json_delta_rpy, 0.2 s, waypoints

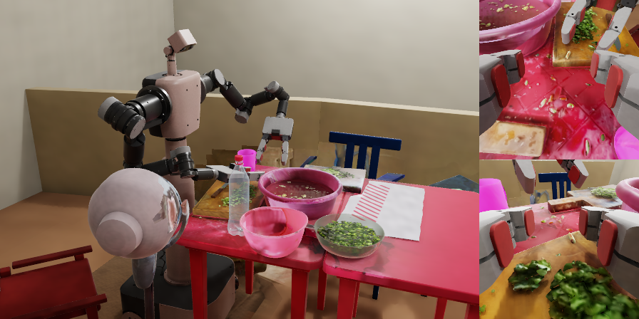R 363 95 74, 40 88 -26, 91 -42 -2, 70. L 409 191 107, 7 -82 -57, -100 -8 -2, 105. Camera 957 -1736 844, -32 88 -34, 94 35 0

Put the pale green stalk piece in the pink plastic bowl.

{"right": {"position": {"x": 7.5, "y": -1.3, "z": -1.4}, "rotation": {"roll": 0.6, "pitch": 0.0, "yaw": -0.1}, "grip": 0.25}, "left": {"position": {"x": -0.1, "y": 0.0, "z": -0.1}, "grip": 1.00}}
